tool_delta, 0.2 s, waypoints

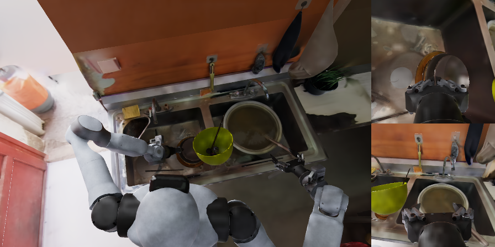R 430 993 302, -25 58 78, 95 -2 32, 90. L -25 1306 414, 49 81 32, 85 -52 0, 5. Camera 1409, -1 91 41, 100 1 0

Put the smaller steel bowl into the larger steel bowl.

L498495505500500499495
